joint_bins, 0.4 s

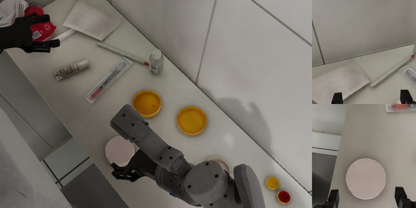R joints 31 58 -60 -125 21 31 49, 219 -12 71, -14 69 -71, 98 20 0, 71. L joints 73 17 -33 -128 -34 -11 -29, 253 333 104, 94 -24 -26, -25 -97 0, 72. Camera 144 -191 699, 27 33 -90, 77 -64 0

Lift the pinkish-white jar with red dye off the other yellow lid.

122 116 120 138 117 125 122 255 128 128 128 128 128 128 128 255
